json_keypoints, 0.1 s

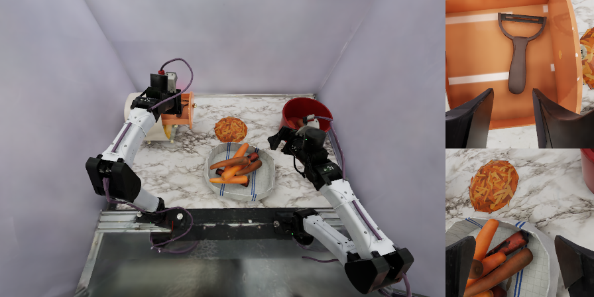R 301 -197 230, 87 26 -41, 11 -93 -36, 90. L 430 269 245, 77 -1 -64, 0 -100 2, 44. Camera -110 16 853, 49 3 -87, 7 -100 0
{"right": {"points": [196.2, -228.3, 279.1, 295.1, -145.9, 249.4, 306.9, -248.3, 209.9]}, "left": {"points": [337.4, 270.9, 321.1, 429.7, 237.4, 245.1, 430.0, 301.2, 244.1]}}

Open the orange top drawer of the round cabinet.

{"right": {"points": [196.2, -228.3, 279.2, 295.1, -145.9, 249.6, 307.0, -248.3, 210.1]}, "left": {"points": [351.4, 272.0, 284.4, 442.2, 233.0, 209.2, 447.1, 296.7, 209.2]}}
